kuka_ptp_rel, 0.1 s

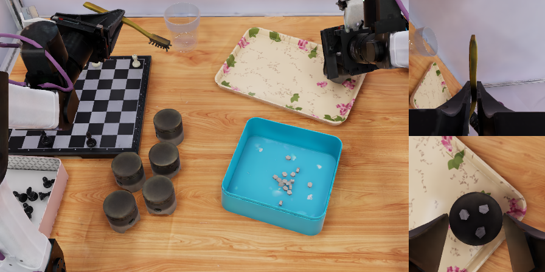R joints 9 121 79 2 -7 -6, 533 -208 40, 73 23 -64, 30 -95 0, 73. L joints 1 91 40 53 12 -81, 461 241 226, 98 -19 2, -5 -15 99, 7. Camera -245 9 765, 62 8 -78, 6 -100 -5

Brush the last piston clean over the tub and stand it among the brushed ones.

R: PTP_REL {A1 -0.10, A2 -0.03, A3 0.16, A4 -0.16, A5 -0.26, A6 0.12}
R: GRIP(71.5)
L: GRIP(0.0)
